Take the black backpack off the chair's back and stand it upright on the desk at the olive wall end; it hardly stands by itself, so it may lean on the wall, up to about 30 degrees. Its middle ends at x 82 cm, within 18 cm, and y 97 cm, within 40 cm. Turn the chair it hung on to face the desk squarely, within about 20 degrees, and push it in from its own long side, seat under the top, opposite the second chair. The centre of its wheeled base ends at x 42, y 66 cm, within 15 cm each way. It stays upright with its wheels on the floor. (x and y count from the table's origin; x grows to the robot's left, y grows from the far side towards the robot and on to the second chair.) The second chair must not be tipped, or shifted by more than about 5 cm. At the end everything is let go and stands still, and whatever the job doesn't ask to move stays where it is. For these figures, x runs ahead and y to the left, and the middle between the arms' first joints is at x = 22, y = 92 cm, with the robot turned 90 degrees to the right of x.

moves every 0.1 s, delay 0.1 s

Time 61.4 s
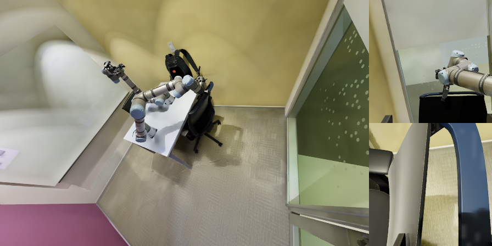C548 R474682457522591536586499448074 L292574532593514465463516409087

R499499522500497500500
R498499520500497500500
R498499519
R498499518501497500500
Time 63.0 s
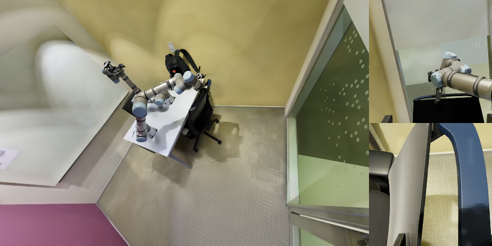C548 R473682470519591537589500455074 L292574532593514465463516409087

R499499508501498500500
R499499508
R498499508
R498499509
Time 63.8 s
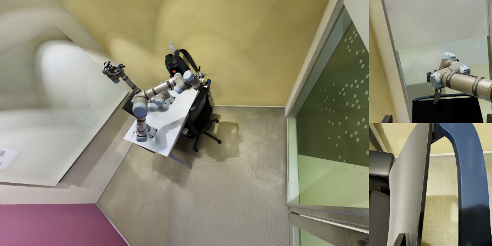C548 R473682472519591538590500456074 L292574532593514465463516409087

R499500508500499500500
R499500508
R499500507
R499500506
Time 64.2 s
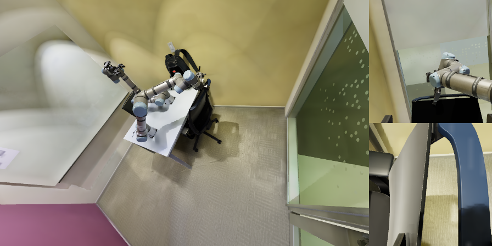C548 R473682473519591538590500456074 L292574532593514465463516409087

R499499505
R499499504
R499499503
hold
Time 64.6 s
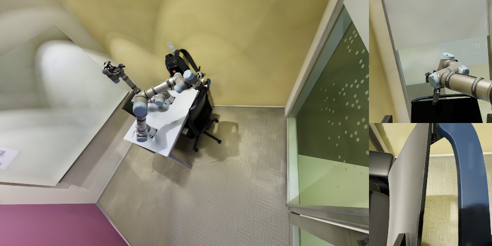C548 R473682474518591538590500457074 L292574532593514465463516409087

hold
hold
hold
hold
R499494496500500500514
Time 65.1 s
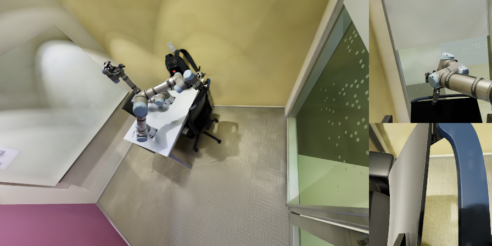C548 R473682474518591538590500457074 L292574532593514465463516409087

R498489494500500500514
R497483492500500500514
R496479490500500499514
R496476489
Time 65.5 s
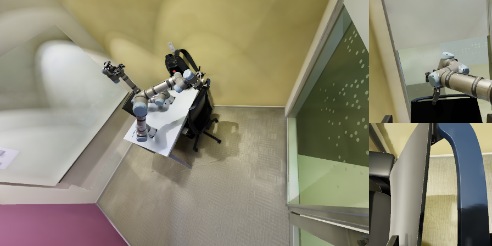C548 R472681474518591538590500457086 L292574532593514465463516409087

R496476489
R496475488
R497480490
R497480490
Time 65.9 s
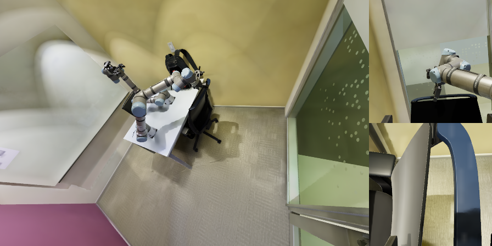C548 R471676471518591538590500457087 L292574532593514465463516409087

R497480490
R496478490
R496477489
R496476489
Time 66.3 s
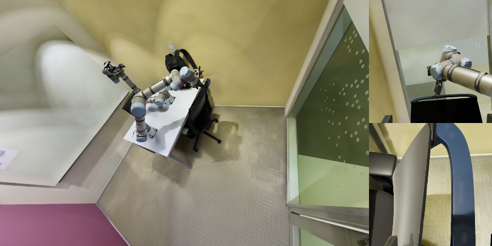C548 R470671469518591538590500457087 L292574532593514465463516409087

R496476489
R496475489
R496480491
R497485493
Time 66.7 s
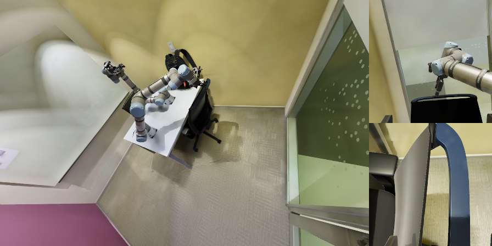C548 R469666467518591538590500457087 L292574532593514465463516409087

R498491495
R499494496
R500496497
R500497498
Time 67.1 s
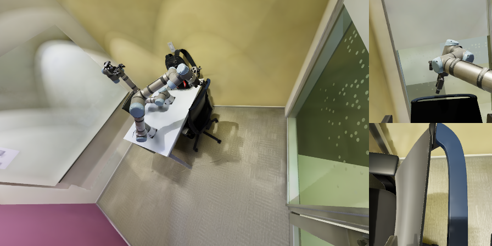C548 R469663466518591538590500457087 L292574532593514465463516409087

R500499498
R500500499
hold
hold
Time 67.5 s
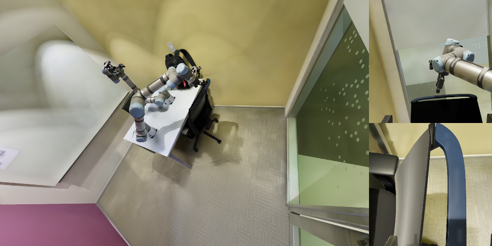C548 R469663466519591538590499457087 L292574532593514465463516409087

hold
hold
hold
hold
hold
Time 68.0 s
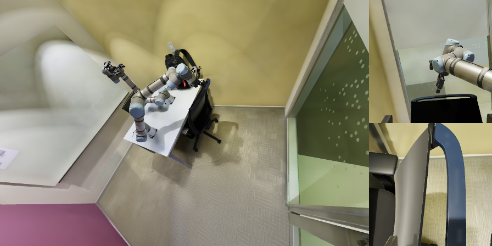C548 R469663466519591538590499457087 L292574532593514465463516409087

hold
hold
hold
hold
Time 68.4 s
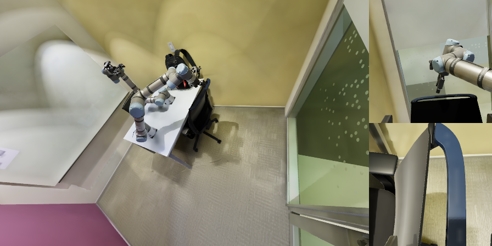C548 R469663466519591538590499457087 L292574532593514465463516409087

hold
hold
hold
hold
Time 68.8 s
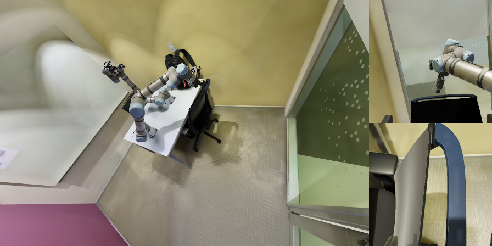C548 R469663466519591538590499457087 L292574532593514465463516409087

hold
hold
hold
hold
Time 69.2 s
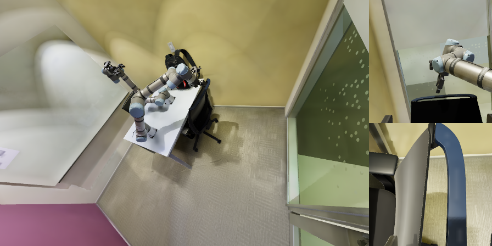C548 R469663466519591538590499457087 L292574532593514465463516409087

done
